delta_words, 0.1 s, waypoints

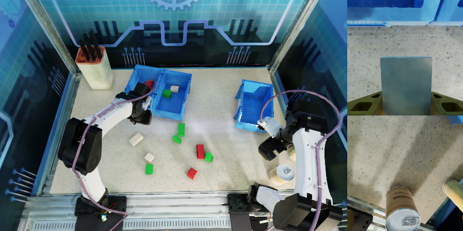R 392 736 305, 10 98 14, 81 -17 56, 96. L -137 840 476, 7 97 25, 98 -1 -22, 31. Camera 918, 0 86 51, 100 -1 0

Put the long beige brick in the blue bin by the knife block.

R right 10 down 10 near 32 tipnear 6 ccw 7 tipleft 2 open 1 L left 24 up 42 away 20 cw 3 tipleft 1 close 31
